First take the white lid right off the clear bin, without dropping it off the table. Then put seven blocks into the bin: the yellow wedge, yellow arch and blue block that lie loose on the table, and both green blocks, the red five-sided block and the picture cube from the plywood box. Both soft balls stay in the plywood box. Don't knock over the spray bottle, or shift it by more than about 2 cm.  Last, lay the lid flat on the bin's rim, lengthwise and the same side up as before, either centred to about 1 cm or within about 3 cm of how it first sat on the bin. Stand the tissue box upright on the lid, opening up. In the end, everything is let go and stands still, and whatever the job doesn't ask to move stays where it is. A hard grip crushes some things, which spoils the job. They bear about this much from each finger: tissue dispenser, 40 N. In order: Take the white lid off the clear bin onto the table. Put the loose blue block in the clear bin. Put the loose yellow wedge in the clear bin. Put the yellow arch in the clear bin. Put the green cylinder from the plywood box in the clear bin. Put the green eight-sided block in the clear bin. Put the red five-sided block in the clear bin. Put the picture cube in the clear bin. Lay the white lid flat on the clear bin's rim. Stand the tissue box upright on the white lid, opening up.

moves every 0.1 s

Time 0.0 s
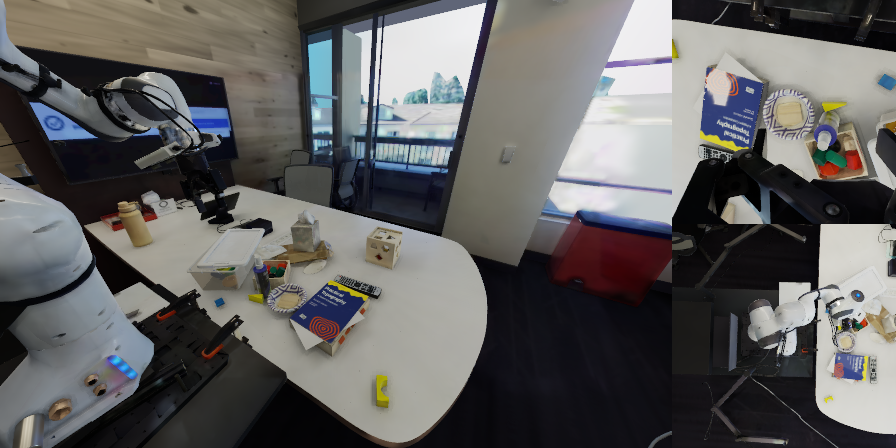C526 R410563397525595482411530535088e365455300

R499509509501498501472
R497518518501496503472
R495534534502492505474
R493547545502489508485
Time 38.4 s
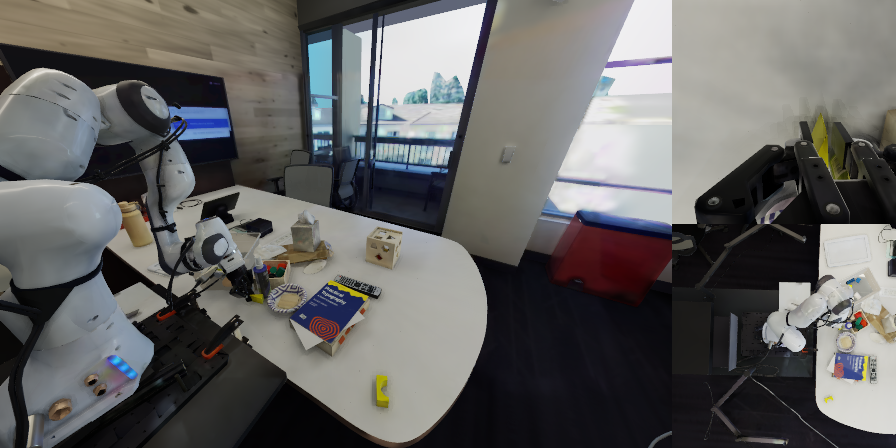C526 R413662413524597498509500600023e372498392

R500500500500500500477
R500500500500500500477
R500500500500500500479
R500500500500500500490
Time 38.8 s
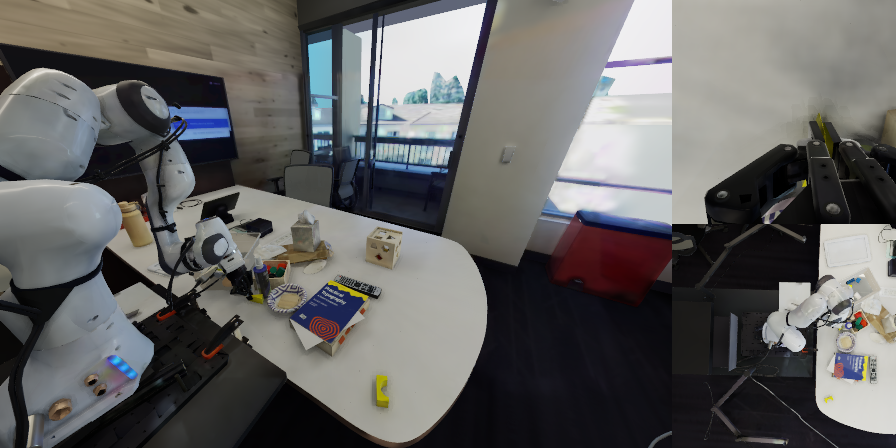C526 R413662413524597498509500600008e372498392

R500500500500500500493
R500500500500500500493
R500500500500500500493
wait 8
R496489498
R492478495
R487464493
R483454491
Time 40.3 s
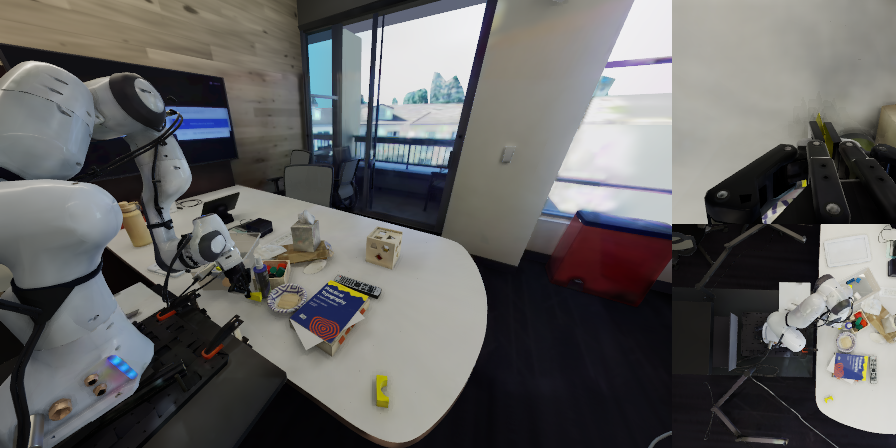C526 R412657413524597498509499600008e371493389

R484442491499497501493
R487433491498494502493
R490421495498489503493
R492412499498484505493
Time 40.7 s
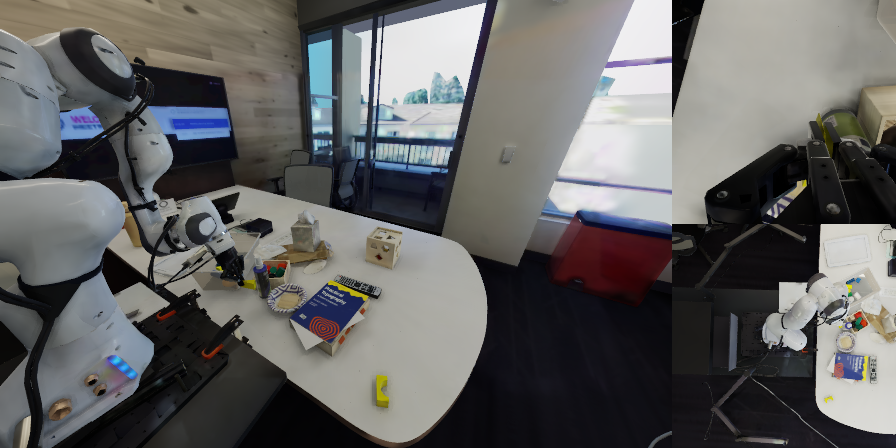C526 R409639412524597499504500600008e369478377

R480420518497480507493
R468431534497478508493
R458455553498478508493
R456475567498479506493
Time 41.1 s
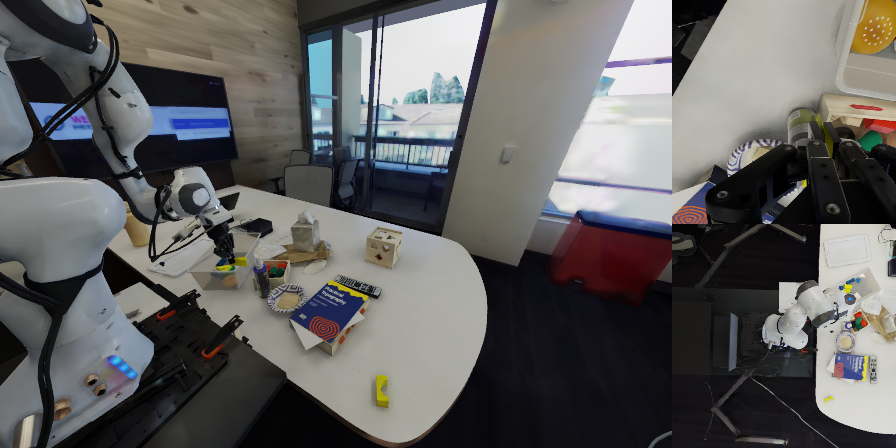C526 R400620421516599501485502599008e373463361

R457492577498480504493
R460504582498482503493
R462512585498482502493
R463518587497483502493
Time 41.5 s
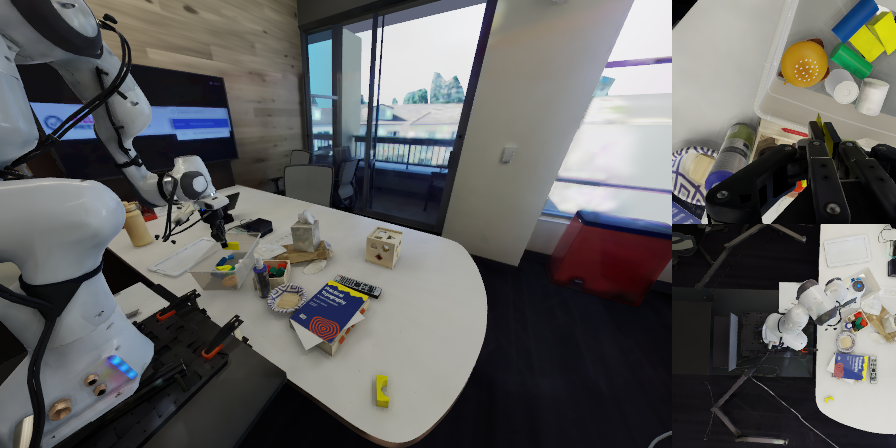C526 R385616442511599503467501594008e372466364

R462522588497483503493
R460525589497483503493
R462539584497481504493
R465552579497480505493
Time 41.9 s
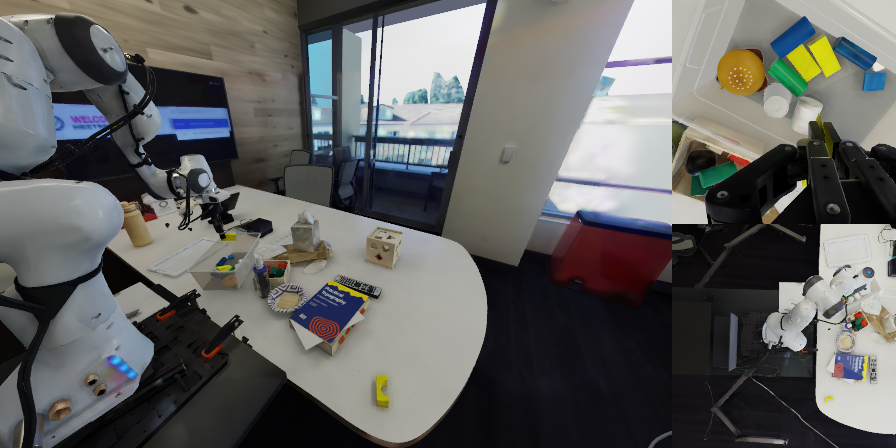C526 R373620463507600502451501587008e370476376

R476574560497480505493
R486590543497480505493
R495591528497483505493
R498584521498486505493
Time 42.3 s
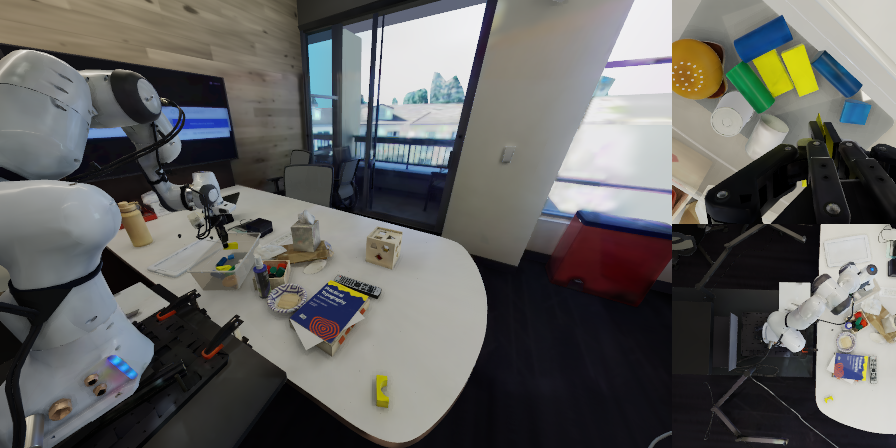C526 R368640472503600499436503577008e371492389

R499565519500490504493
R499548517502494503493
R498536516503496502493
R497530514503498502493
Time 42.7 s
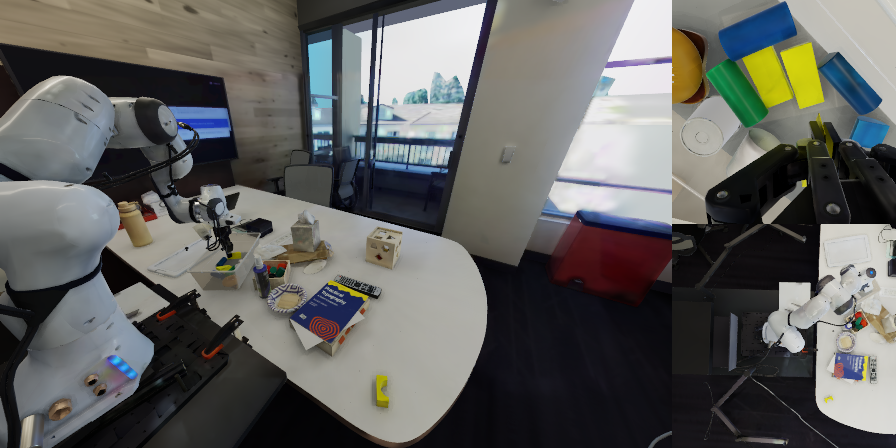C526 R368652473501600498432503573008e372503394

R498523512502498502493
R499518511502499502493
R500515510
R500513509
